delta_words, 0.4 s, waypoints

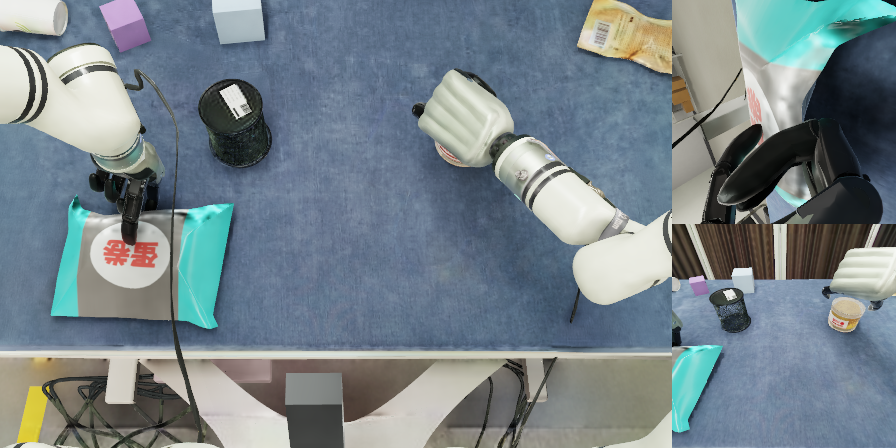R 166 758 469, 17 94 30, -87 0 49, 89, tips -34 78 130, -45 155 135, -44 80 83, -55 83 62, -71 78 51. L -253 808 336, 19 66 -73, 5 73 68, 39, tips 24 93 116, 50 126 138, 49 78 90, 57 81 65, 73 78 54. Camera 850, 0 92 40, 100 0 0

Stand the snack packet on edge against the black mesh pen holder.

R tipaway 0 open 7t500500500i500500500 L up 8 tipaway 0 close 19t497504494i500501500
